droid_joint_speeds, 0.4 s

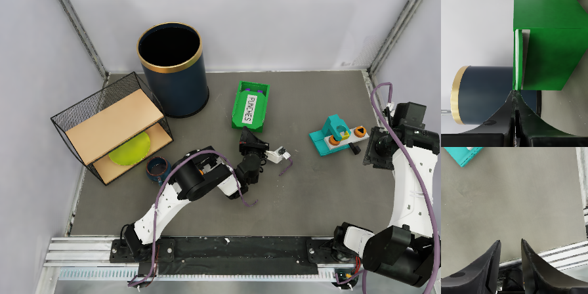R joints -20 66 65 -63 0 0, 222 -383 188, 40 -14 -90, -33 -94 -1, 26. L joints -57 137 63 76 -46 90, 400 -34 84, 98 -19 2, 1 -2 -100, 0. Camera -157 31 965, 48 3 -87, 1 -100 -3

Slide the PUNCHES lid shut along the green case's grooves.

[0.00, 0.00, 0.00, 0.00, 0.00, 0.00, 0.70, 0.06, 0.04, 0.10, -0.06, 0.07, 0.00, 1.00]
